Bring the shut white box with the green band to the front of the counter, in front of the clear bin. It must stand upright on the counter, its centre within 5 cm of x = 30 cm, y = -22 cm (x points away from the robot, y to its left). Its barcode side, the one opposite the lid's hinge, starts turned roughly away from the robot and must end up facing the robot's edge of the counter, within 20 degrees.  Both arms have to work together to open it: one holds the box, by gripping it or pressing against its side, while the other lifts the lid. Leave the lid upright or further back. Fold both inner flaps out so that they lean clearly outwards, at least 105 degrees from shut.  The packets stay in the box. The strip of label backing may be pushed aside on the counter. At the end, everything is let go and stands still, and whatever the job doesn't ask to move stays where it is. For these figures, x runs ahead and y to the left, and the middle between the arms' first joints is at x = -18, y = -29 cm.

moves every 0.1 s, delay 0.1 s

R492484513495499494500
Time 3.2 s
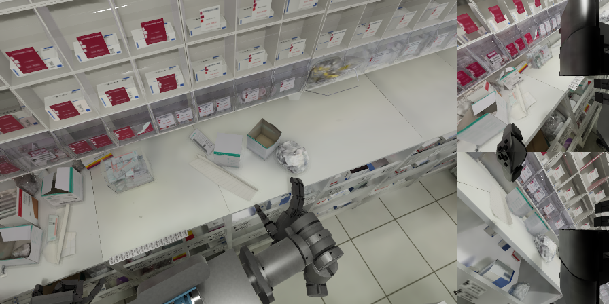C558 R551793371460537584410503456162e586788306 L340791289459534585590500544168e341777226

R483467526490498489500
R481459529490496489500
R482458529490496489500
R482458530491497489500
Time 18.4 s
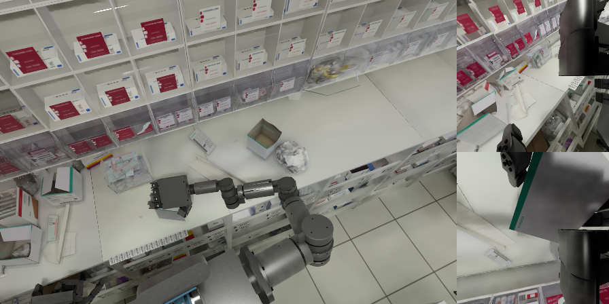C558 R441797376509587548583520448101e558751369 L340791289459534585590500544168e341777226

R490502490500493500490
R490502491500493500490
R490502491500493500490
R493501494500495500504e493505496
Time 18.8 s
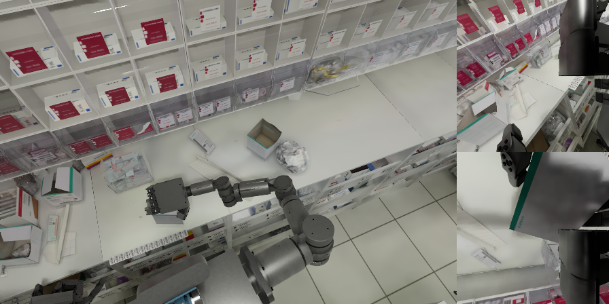C558 R437798372504587549589519458101e554749368 L340791289459534585590500544168e341777226

R493502493500495501500e492507494
R491504494502493501490
R490503490500493500490
R490502490500493500490
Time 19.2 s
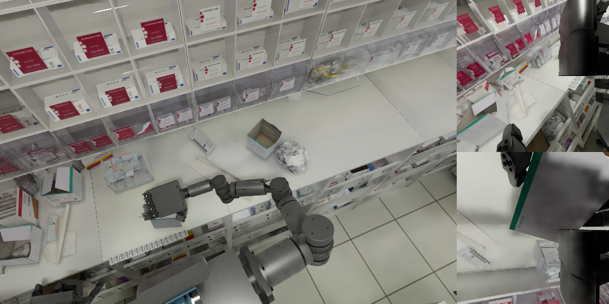C558 R434799369499587549592520466101e550749367 L340791289459534585590500544168e341777226

R490502490500492500504
R493501494500495500500
R494501495500495500490e489506492
R492502492500492500490e483507489
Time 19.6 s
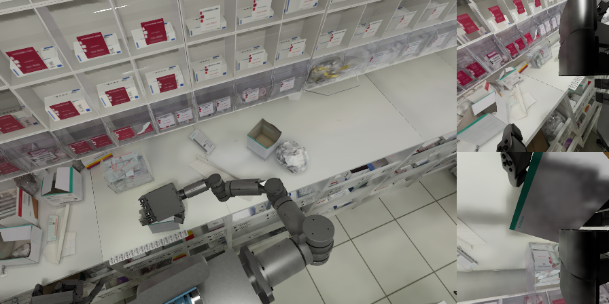C558 R430799366494587549595521475100e545749365 L340791289459534585590500544168e341777226

R494506495500495500504
R498507499
R500507500500500500490
R500506500
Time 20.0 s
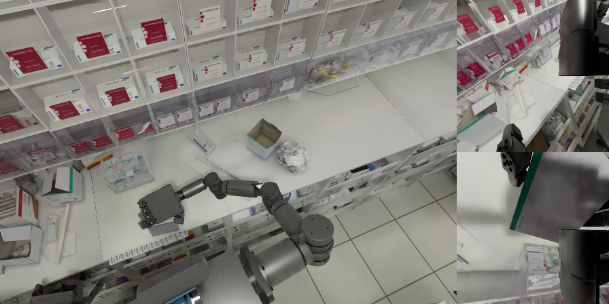C558 R429802364492587549596520480100e542751362 L340791289459534585590500544168e341777226

R499503499500500500540
R499500500500500500540e499505497
R500500500500500500529
R500500501500500500514
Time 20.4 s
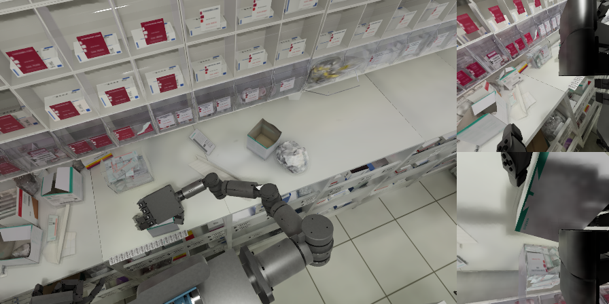C558 R429802365492587549596520480145e541752362 L340791289459534585590500544168e341777226

R500500499500500500505
hold
hold
hold
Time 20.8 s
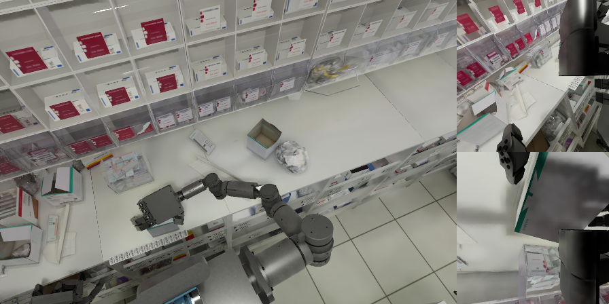C558 R429802364492587549596520480151e542752362 L340791289459534585590500544168e341777226

R501485501
R502470501
R501464502
R502464502
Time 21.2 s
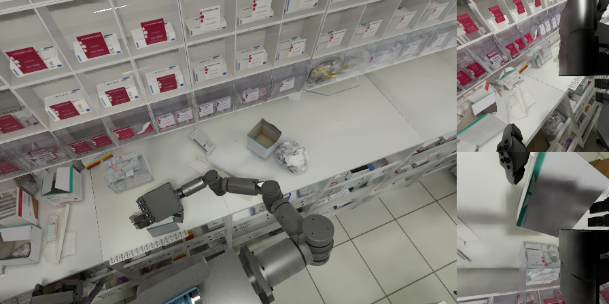C558 R429793364492587548596520480151e545748365 L340791289459534585590500544168e341777226

R519468506494504501511
R535472509488508501511
R542475512486510500500
R542475511486510501500
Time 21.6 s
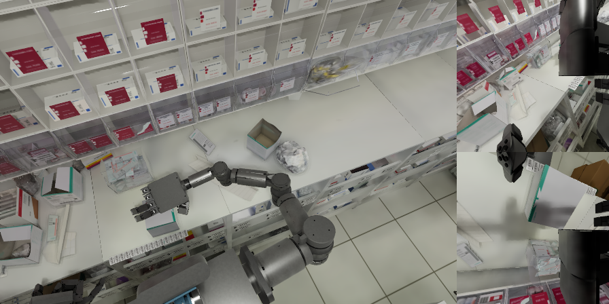C558 R441780367496594535593516468162e557744370 L340791289459534585590500544168e341777226

R542475511487510501500
R542475511487510500500
R542474511486510501500e542502498
R542475511486510501500e542503495
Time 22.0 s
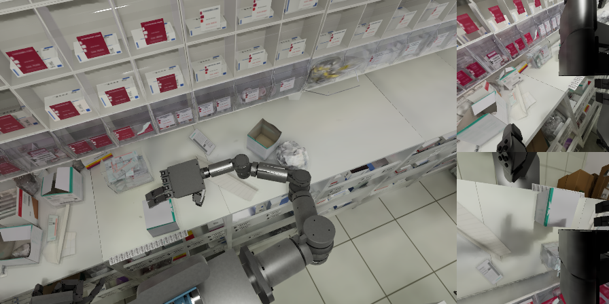C558 R459769371499599514587508452162e576743372 L340791289459534585590500544168e341777226

R542475511487511501500
R542475511487510500500
R542475510486510500500
R542474511486511501500e537497487
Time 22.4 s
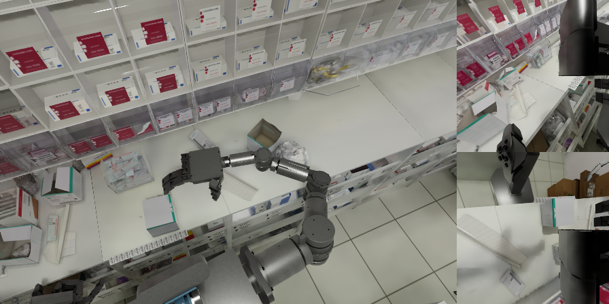C558 R477759374500600492579496439162e591742370 L340791289459534585590500544168e341777226

R524486507493506501500e520502491
R506497504
hold
hold
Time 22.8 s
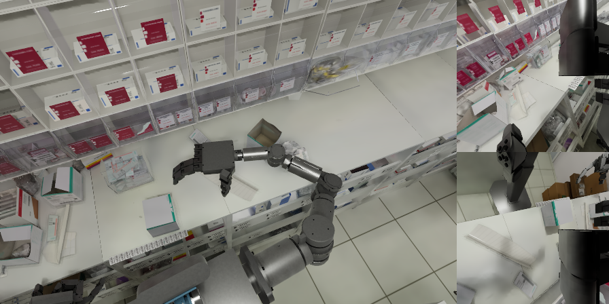C558 R483755376498599487575493435162e598741367 L340791289459534585590500544168e341777227

hold
L503502503500499499500e502502502
L511509512499498496500e509506506
L523517523498497492500e518510512
L537522532497495488500e527514518
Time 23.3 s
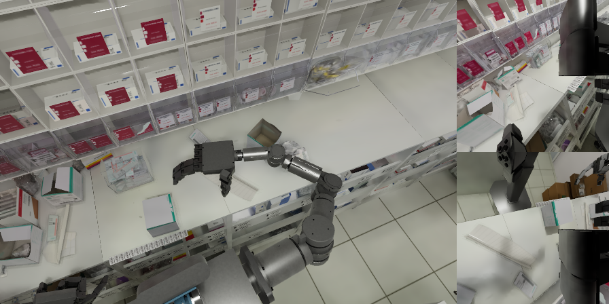C558 R483755376498599487576493435162e598741367 L345795294458537583589496546168e346779230

L550524540495495486500e535515523
L563524546495497486500e541512527
L575520549495498486500e547510528
L584513548495499487500e550505529
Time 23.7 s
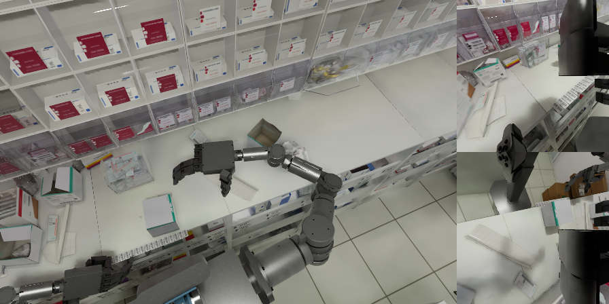C558 R483755376498599487576493435162e598741367 L370806312462552576583482553168e362783239

L590503545496501490500e551500528
L591494540497502492500e550495526
L588486534499503494500e547491523
L579481528500503496500e541489519
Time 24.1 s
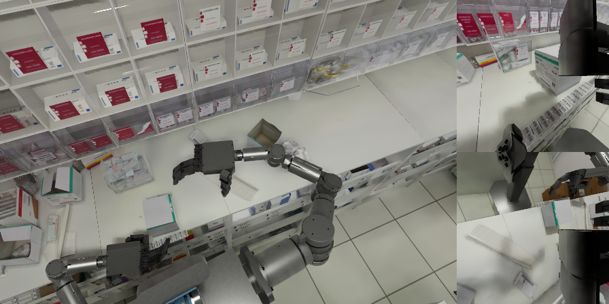C558 R483755376498599487576493435162e598741367 L408804330470560574581475553168e382783250

L566479521501502497500e534488515
L550481514502502498500e525490510
L529488507e514494506
L511495502e505497503
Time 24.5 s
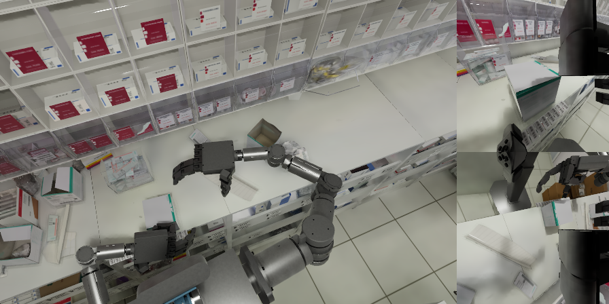C558 R483755376498599487576493435162e598741367 L429797336474559576582472550168e393779254

L502499501
hold
hold
hold
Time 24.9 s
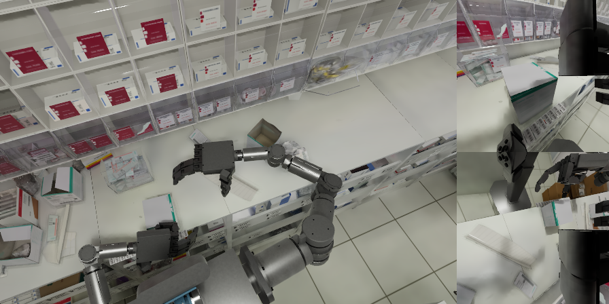C558 R483755376498599487576493435162e598741367 L429797337473560576581472551168e394778255

L496501504500501500494
L493503509500501500494
L491504511
L491504510
L491503511500501500500e485494509
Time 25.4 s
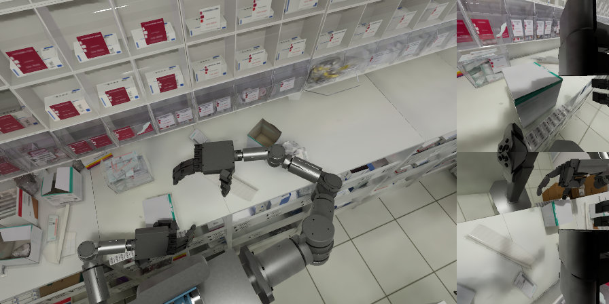C558 R483755376498599487576493435162e598741367 L426798340474560576582472550164e391777258

L493503509e485494508
L494502510
L496502512
L496502513
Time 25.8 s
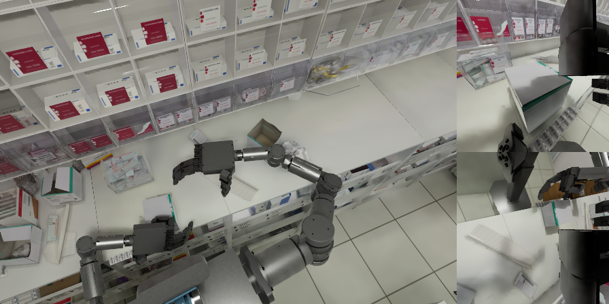C558 R483755376498599487576493435162e598741367 L424800345475560576583472549164e387774261

L495502514
L495501514
L496501513
L496501513
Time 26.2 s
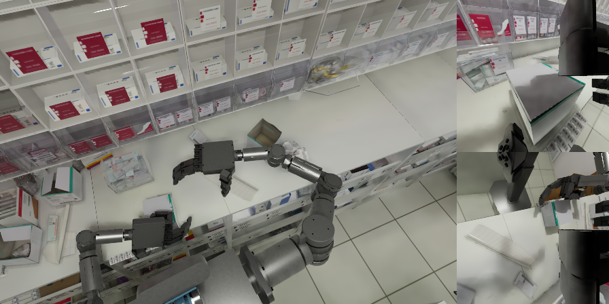C558 R483755376498599487576493435162e598741367 L422801351475560576583472549164e385770265

L496501513
L497501509
L497501509
L496501511e491486510
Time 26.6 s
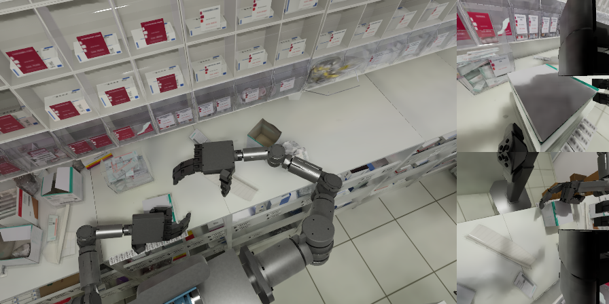C558 R483755376498599487576493435162e598741367 L420802355475560576583472549164e383766269

L498500507499500500460
L499500502499501500460
L500499500500500500460
L500499500500500500468
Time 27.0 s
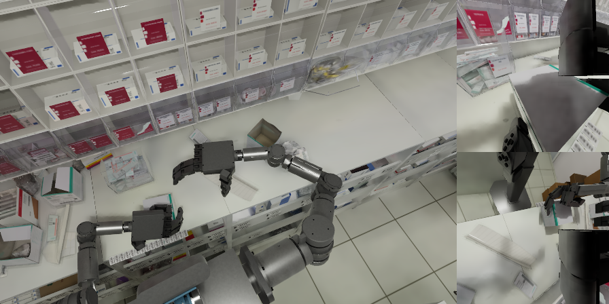C558 R483755376498599487576493435162e598741367 L420801357475560576583473549112e382763271

L500500500501500500482
L500501500500500500490
L500500500500500500492
L500500500500500500492
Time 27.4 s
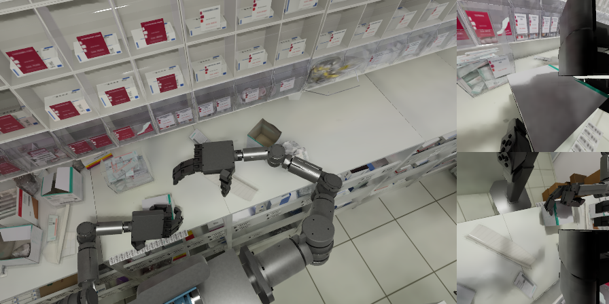C558 R483755376498599487576493435162e598741367 L420801357475560576583472549102e382764270

L500500500500500500492
L499497499500496500490
L499496499500492500490
L499494498501487500490
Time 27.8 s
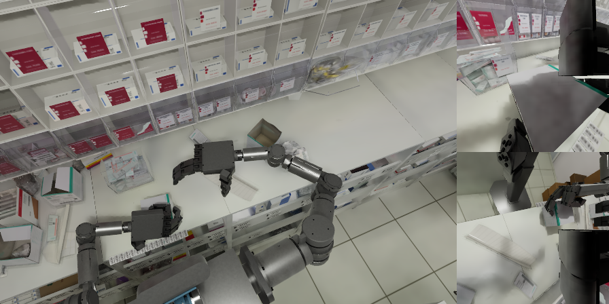C558 R483755376498599487576493435162e598741367 L419801357470560574580473554102e384767268

L499492497501482500490
L500496497500481500490
L500499497500482500504
L499500497501482500500e513517476
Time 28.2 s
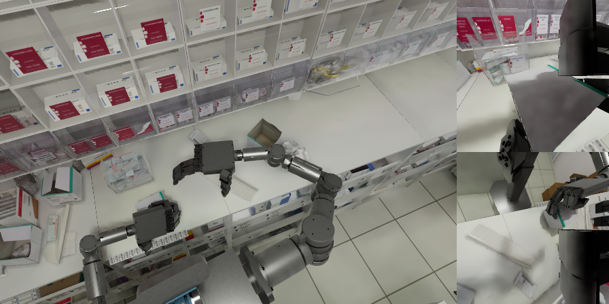C558 R483755376498599487576493435162e598741367 L418799356450560563561473574101e391776258

L500500497500482500490e511515477
L500500497500482500490
L500500498501482500504
L501500498500482500500
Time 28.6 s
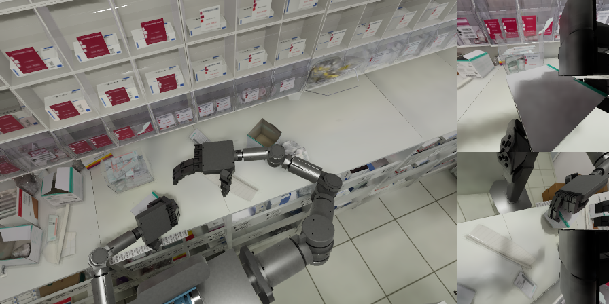C558 R483755376498599487576493435162e598741367 L417798356435560547538472588101e398781250

L500500498500482500490e512504486
L500499499501481500490e508503488
L500499500501482501504
L501499500500482500500
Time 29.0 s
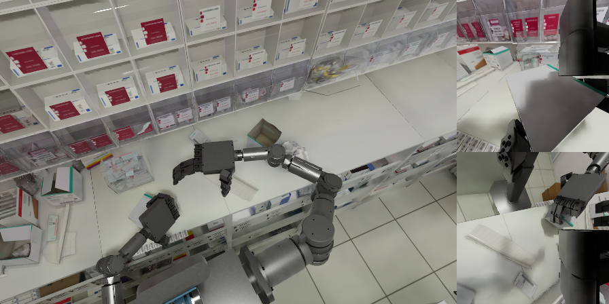C558 R483755376498599487576493435162e598741367 L416799355424559526511472595101e406781244

L501499500500482499490
L501499500500482500490e522490497
L500500501500482500490e514490502
L498498502501482501504
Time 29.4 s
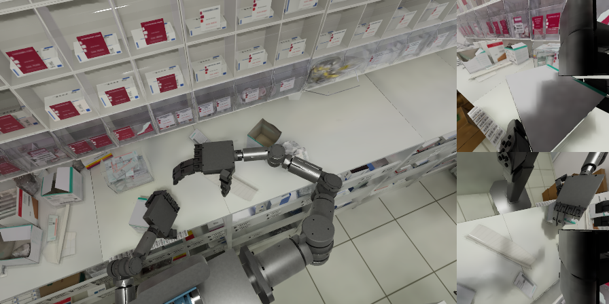C558 R483755376498599487576493435162e598741367 L416799355420560503484473595101e415777243

L500499502500482500500
L498501504501482502490e481492528
L496503505501482503490
L495501505501485503504
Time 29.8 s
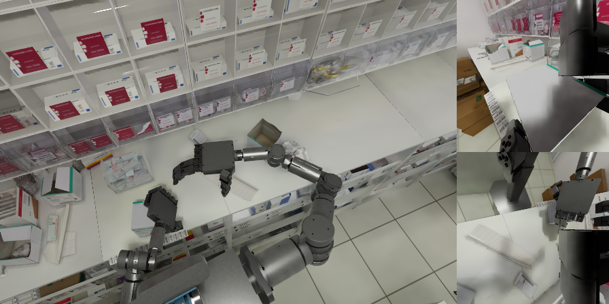C558 R483755376498599487576493435162e598741367 L416802355423561480457475587101e412773251

L495498504501489503500
L497498503501495502540
L499498502501499501540
L501500500500500500528
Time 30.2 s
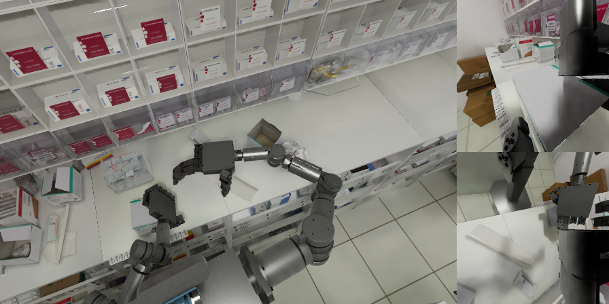C558 R483755376498599487576493435162e598741367 L415801357424560474450472582138e407768260

L500500500500500501513
hold
hold
hold
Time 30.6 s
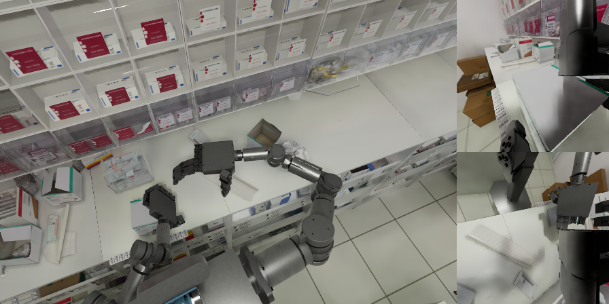C558 R483755376498599487576493435162e598741367 L415801356424560474450472582151e406767261

hold
L500482500500500500511
L500465500500500500511
L500458502
L500458502
L499474498501508500500
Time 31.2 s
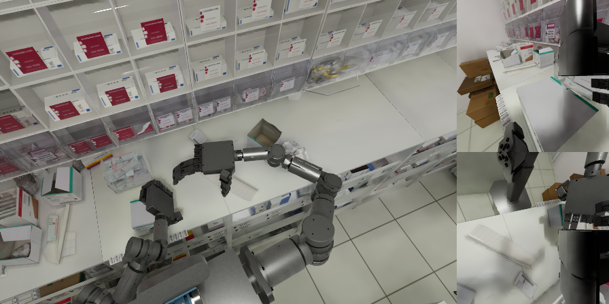C558 R483755376498599487576493435162e598741367 L415786356424559473450473582162e401765265

L498492495501517500500
L496501492500519500500
L495501492500519500500e463518489
L495501492500519500500e461513489
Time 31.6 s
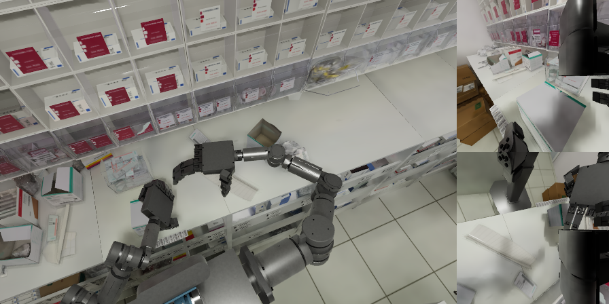C558 R483755376498599487576493435162e598741367 L415783354419559496475472593162e387768264

L495501492500518500500
L495500493500519500500
L495500493500519500500
L494501493500518500500
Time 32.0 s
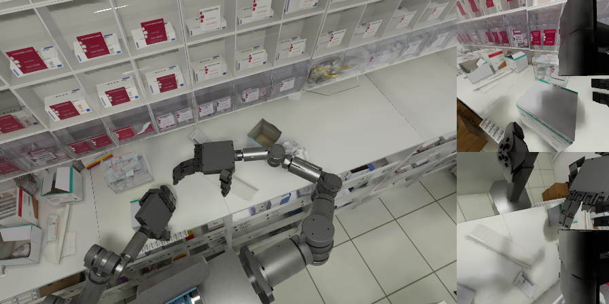C558 R483755376498599487576493435162e598741367 L414784350422560520503473596162e369769260

L494501492500519500500
L494501492500519500500
L494501493500518501500
L495499493500518501500
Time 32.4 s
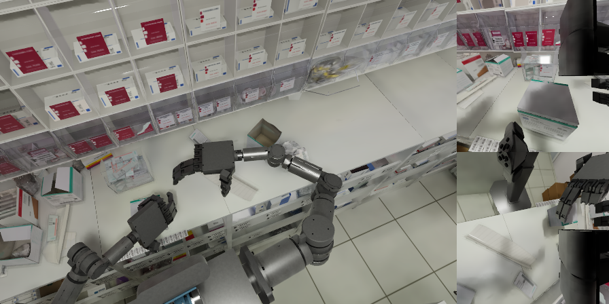C558 R483755376498599487576493435162e598741367 L413783347431559542532472591163e352764256

L495497492499519500500
L495497492499519499500
L496497492499518499500e496503494
L497496492499518499500e501503498
